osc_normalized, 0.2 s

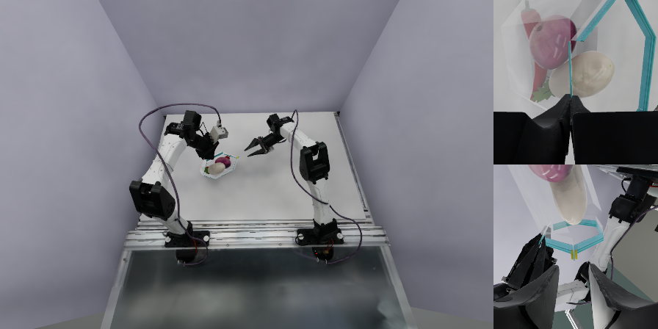R 365 14 172, -30 84 -45, -82 -47 -34, 30. L 325 179 206, 20 -50 -84, -87 -49 8, 1. Camera -152 13 951, 50 1 -87, -1 -100 -2

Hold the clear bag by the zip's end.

[-0.031, 0.052, -0.017, -0.011, 0.002, 0.000, 0.34, 0.000, 0.000, 0.000, 0.000, 0.000, 0.000, 1.00]
